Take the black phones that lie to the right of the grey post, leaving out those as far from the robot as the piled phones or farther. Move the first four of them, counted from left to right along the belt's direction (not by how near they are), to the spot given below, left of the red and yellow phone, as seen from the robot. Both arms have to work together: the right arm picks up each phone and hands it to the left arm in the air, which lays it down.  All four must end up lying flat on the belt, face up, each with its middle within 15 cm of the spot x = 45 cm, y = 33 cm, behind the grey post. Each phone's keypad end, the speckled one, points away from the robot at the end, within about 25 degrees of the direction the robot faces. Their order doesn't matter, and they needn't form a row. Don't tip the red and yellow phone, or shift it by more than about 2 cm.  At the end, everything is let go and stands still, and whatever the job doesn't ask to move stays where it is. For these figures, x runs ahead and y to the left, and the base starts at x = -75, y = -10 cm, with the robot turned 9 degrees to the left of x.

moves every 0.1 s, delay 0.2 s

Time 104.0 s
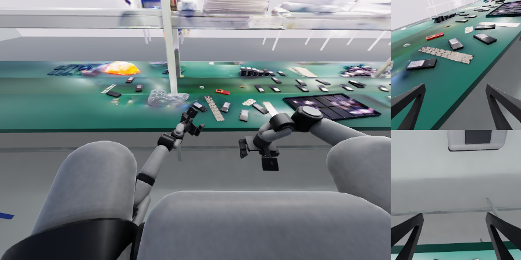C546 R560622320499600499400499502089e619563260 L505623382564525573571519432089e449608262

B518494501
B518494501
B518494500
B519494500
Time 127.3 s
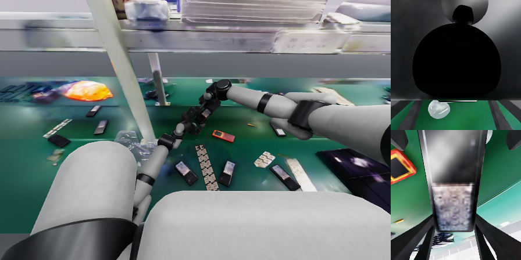C546 R518612397512592537429482568052e568549307 L503618383564525573571519432089e446604263

L500499500500500500460
L499500501500500500479
L499500501500500500482
L499500500500500500482
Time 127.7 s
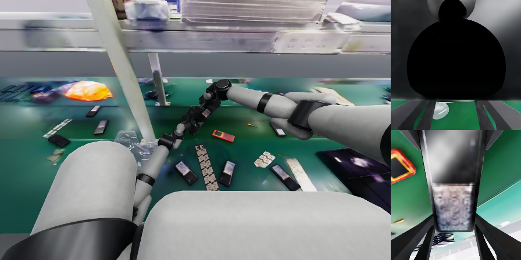C546 R518612397512592537429482568052e568549307 L503619383564525573570518431052e446604263

L499501500500500500482
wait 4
R500500500500500500530
R500500500500500500530
R500500500500500500524
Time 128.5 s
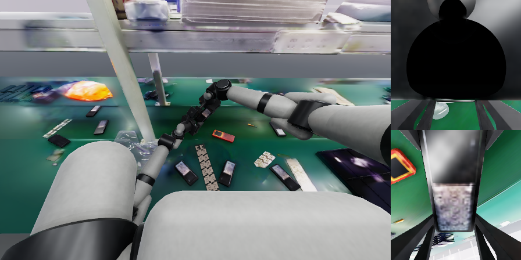C546 R518612397512592537429482568054e568549307 L503619383564525573570518431052e446604263

R500500500500500500505 L502497499
L502497499
L502499499
L502499500
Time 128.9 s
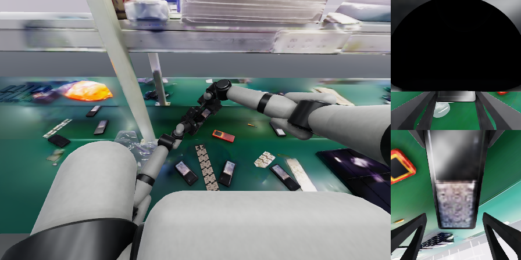C546 R518612397512592537429482568080e568549307 L502619383564525573571518432052e446604263

R505495504
R511490508
R518482514
R526475519
R522472514
R515472507
